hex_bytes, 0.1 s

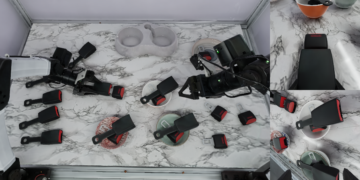R 174 550 259, -54 83 12, 83 50 25, 73. L -167 693 352, 88 45 -15, -18 2 -98, 49. Camera 720, -1 90 44, 100 1 0

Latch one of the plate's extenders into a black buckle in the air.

7B48D87B97CE7FEA0C37880580E7FF7EC7F27CBF28
